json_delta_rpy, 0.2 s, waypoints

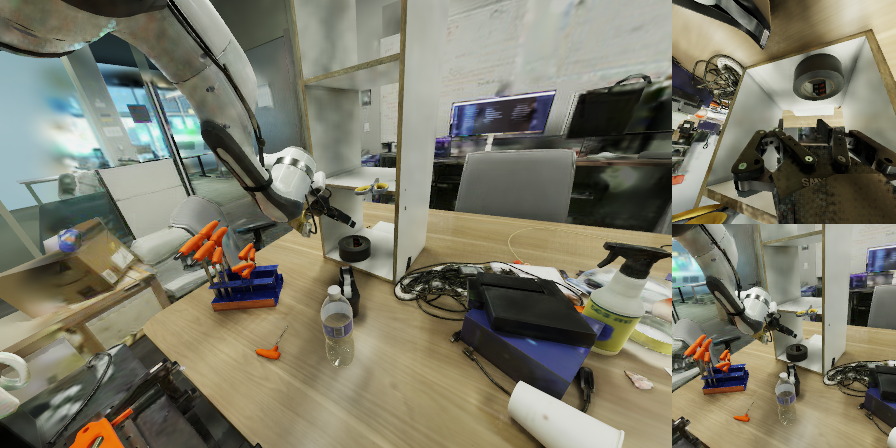R 769 80 184, 63 -41 -67, 45 88 -11, 58. Camera 204 -281 487, 74 54 -41, 56 -83 -8

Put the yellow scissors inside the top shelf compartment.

{"arm": {"position": {"x": -44.2, "y": 1.5, "z": 76.7}, "rotation": {"roll": 2.2, "pitch": 5.4, "yaw": 4.5}, "grip": 0.73}}
